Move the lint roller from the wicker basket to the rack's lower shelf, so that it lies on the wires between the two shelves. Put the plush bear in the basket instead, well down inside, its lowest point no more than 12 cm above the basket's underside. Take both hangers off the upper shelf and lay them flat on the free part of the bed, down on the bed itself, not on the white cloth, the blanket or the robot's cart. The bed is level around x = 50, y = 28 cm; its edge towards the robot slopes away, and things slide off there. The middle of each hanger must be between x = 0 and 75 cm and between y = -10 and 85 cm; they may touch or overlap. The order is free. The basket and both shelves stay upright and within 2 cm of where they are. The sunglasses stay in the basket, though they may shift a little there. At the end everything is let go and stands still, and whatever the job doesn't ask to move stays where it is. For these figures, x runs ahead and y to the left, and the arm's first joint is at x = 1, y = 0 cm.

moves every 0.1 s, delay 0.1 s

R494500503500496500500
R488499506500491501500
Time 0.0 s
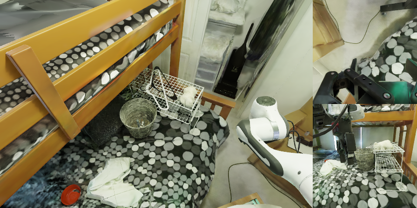C548 R635707361526597500406525479088e607626242

R479498512500484502500
R472498516500478502500
R468497518500475503500
R466497519500474503500
R465497520501473503500
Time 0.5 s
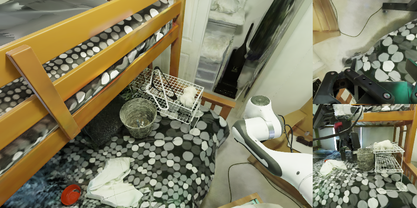C548 R627706365525597505412525459088e609626242

R465497520501473503500
R466497520501473502500
R466498520501473502500
R466498521501473502500
R466498521501472501500
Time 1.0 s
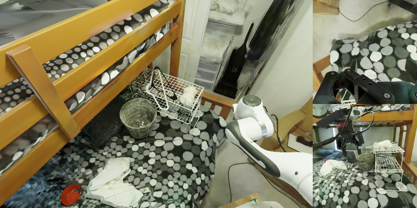C548 R614705372521597514430525433088e612626243

R466498522501472501500
R466497522501473500500
R466497522501473499500
R465496523501473499500
R466495524502473498500
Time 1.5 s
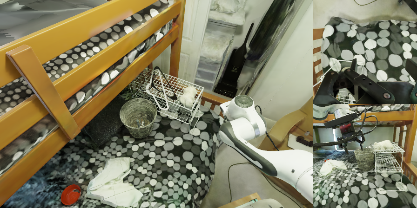C548 R602705378516596523457528414088e614625246

R466495524502473498500
R467495524502473497500
R467495524503473496500
R467494525503473496500
R468494525504473495500
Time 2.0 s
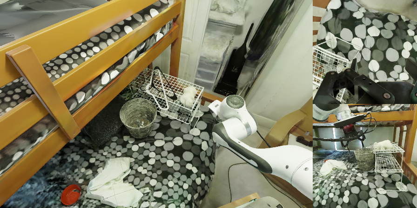C548 R589704384511595531488532406088e615624251

R469494526504474494500
R469494526504474493500
R469495527505474492495
R469495527505474492495
R469495527505474491491
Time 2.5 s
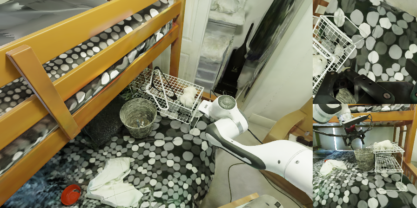C548 R576703391506592538521537409086e615623257

R469495527505474491500
R468494527506475490492
R468494527506475490500
R468494527507475489492
R468494528507475489500
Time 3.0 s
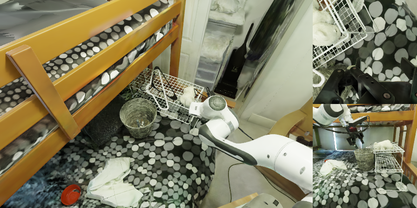C548 R563702398502589546552538423074e612622263

R468494528507475489493
R468494528507476489500
R467494528507476488492
R467495528508476488495
R466495528508477487492
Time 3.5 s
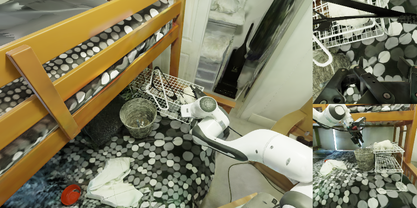C548 R551701405498585553577536446064e608621270

R466495528508477487500
R466494528508477486493
R466494528509477486500
R465494528509478486493
R465494528509478486495
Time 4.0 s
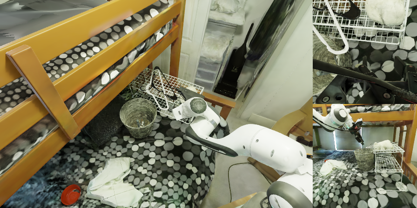C548 R539700412494580560593526474054e602622277

R465494527509479486492
R467494526509481487500
R473495522507485489500
R477496520506487490500
R480495518506489491500
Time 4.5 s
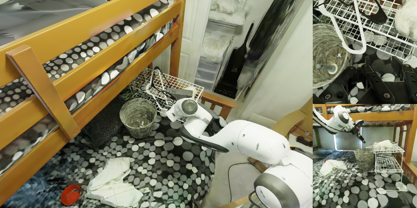C548 R529699418491575565599513498045e597623283

R482495516506490493500
R484495514505491494500
R486495513504493495500
R487495512504493495495
R487495512504493495495
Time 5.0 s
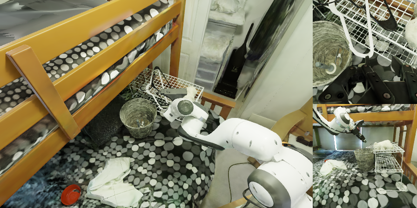C548 R524699422490573568599505509045e594623286

R487496511504493495500
R489496510503495496500
R491497509502497498500
R493496508502498499500
R495496507
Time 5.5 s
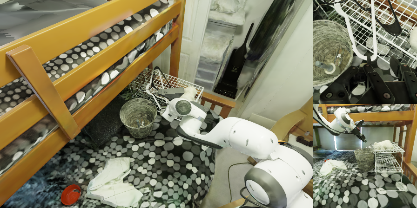C548 R521699423489572569599501514040e592624288

R495496506
R496496506
R496497505
R497499504
R499500502
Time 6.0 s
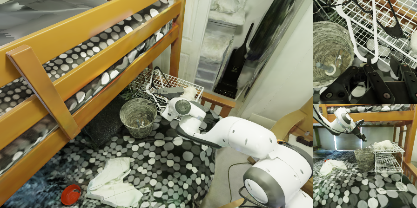C548 R520698424489571570599501515040e592624288

hold
hold
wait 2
R501507508498500499500
R500515517497499499500
R500525527494499499500
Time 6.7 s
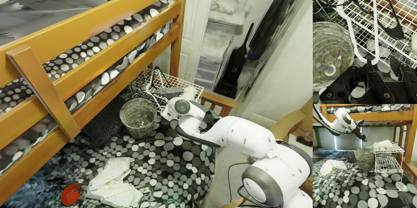C548 R520698425489571570599500516040e591625290

R498532536493500499500
R497527532494500500500
R495526529496500500495
R494524525496500501495
R494524522497500501500
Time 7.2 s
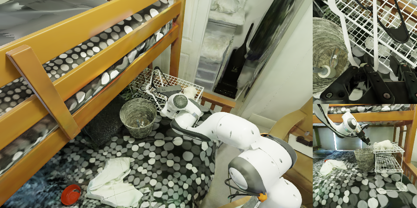C548 R521708435490575565599498517037e585629298

R494524520
R494522518
R495521515
R495514511499500502465
R496507507499500502465
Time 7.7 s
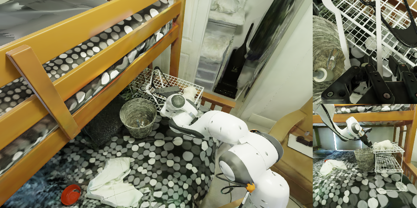C548 R519717441490576564598498517034e580633305

R497502504499500502468
R498499501499500501478
R499499500499501501488
R499499500499501501489
R499500500499501501489
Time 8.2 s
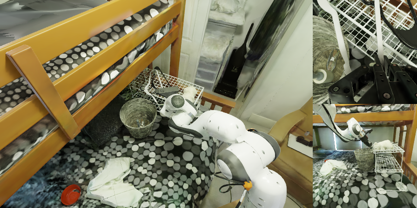C548 R519718442490576564598499518011e580634306

R500500500499500501489
hold
hold
hold
hold
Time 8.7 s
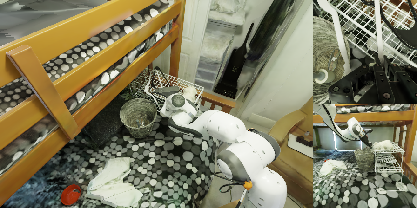C548 R519718442489577563598500518011e580634306

R499489496
R499478493
R500465489
R502455484
R504463484
R505475486
